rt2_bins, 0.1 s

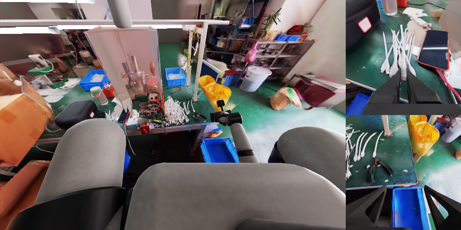R 569 -278 112, 74 -11 -66, 3 -98 20, 89. L 538 555 38, 74 31 -59, 39 -92 0, 11. Base. Camera 65 59 635, 70 0 -72, 0 -100 0

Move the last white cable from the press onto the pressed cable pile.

0 128 128 128 128 128 128 3 128 129 126 128 128 128 241 128 128 128
